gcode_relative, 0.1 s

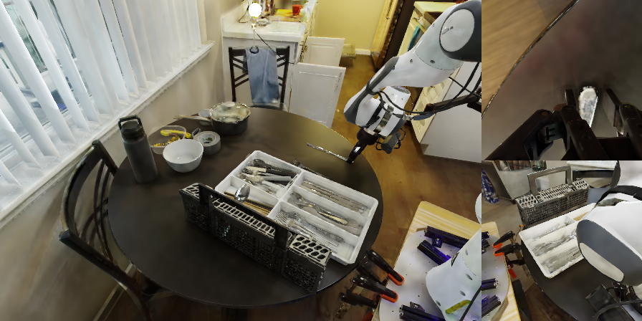R 418 -397 18, 21 0 -98, 1 100 0, 34. Camera 221 557 731, 50 -58 -64, -77 -64 -1

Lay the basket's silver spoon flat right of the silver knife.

G91 G1 X0.2 Y1.7 Z16.4 A0.5 B0.4 C-2.4 S33.4
